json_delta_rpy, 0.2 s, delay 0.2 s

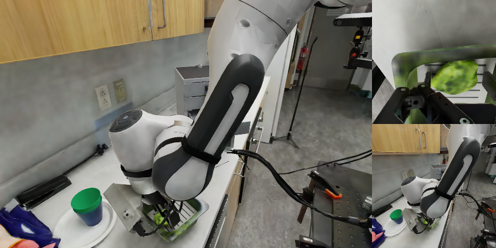R 521 258 45, -4 -17 -98, 98 -20 0, 72. Camera 241 512 545, 53 -70 -47, -80 -59 -3

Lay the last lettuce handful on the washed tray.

{"arm": {"position": {"x": 0.3, "y": -0.3, "z": 0.1}, "rotation": {"roll": -0.1, "pitch": -0.1, "yaw": -0.1}, "grip": 0.57}}
